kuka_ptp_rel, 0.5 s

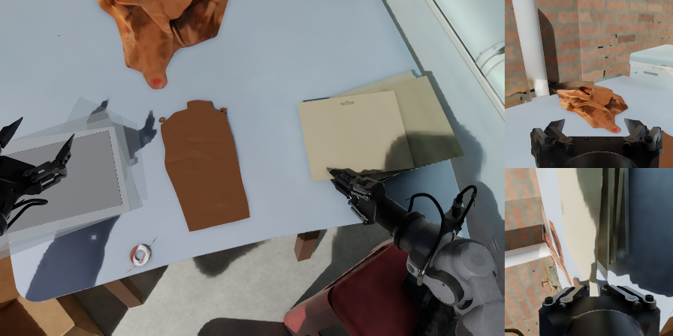R joints -51 46 7 91 144 -28 18, 567 -131 29, 63 71 -31, -37 -8 -93, 11. L joints 77 -45 -50 -120 -48 34 6, 540 342 197, 93 -22 -28, -24 -97 -2, 88. Camera 137 -20 1106, 37 3 -93, 8 -100 0

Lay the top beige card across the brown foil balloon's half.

R: PTP_REL {A1 0.18, A2 -0.28, A3 -0.21, A4 0.22, A5 0.23, A6 0.30, A7 -0.17}
R: GRIP(0.0)
